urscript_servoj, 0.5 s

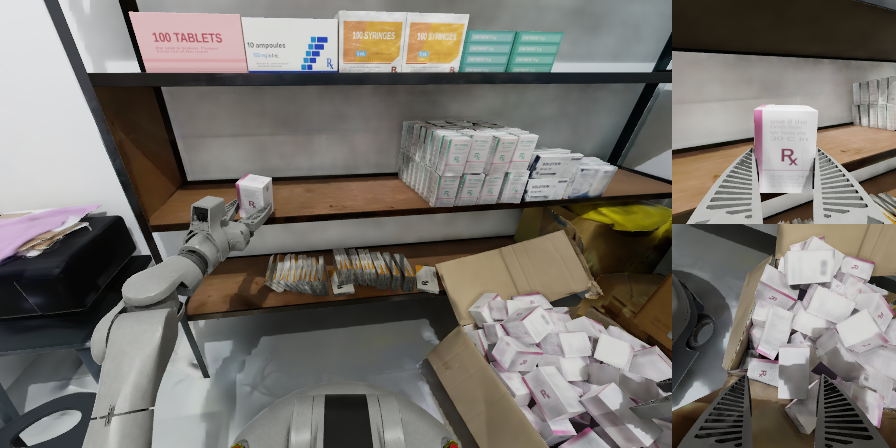R joints -129 -64 53 -102 18 -47 55, 169 -618 -189, 32 3 -95, 42 -90 11, 89. L joints 76 1 -11 -127 1 29 -24, 517 232 80, 98 -21 1, -21 -97 -7, 75. Base. Camera -124 25 387, 87 -1 -49, -1 -100 0
servoj([-2.2524, -1.1100, 0.9311, -1.7737, 0.3193, -0.8206, 0.9517]) # right
rq_move(65) # right
servoj([1.3330, 0.0251, -0.1939, -2.2253, 0.0204, 0.5100, -0.4140]) # left
rq_move(96) # left
set_base([0.000, 0.000, 0.0000])

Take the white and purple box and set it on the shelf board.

servoj([-2.2175, -1.1327, 0.8478, -1.6998, 0.3164, -0.7782, 0.9018]) # right
rq_move(62) # right
servoj([1.0291, 0.0336, -0.2415, -1.8529, -0.0027, 0.4886, -0.3643]) # left
rq_move(101) # left
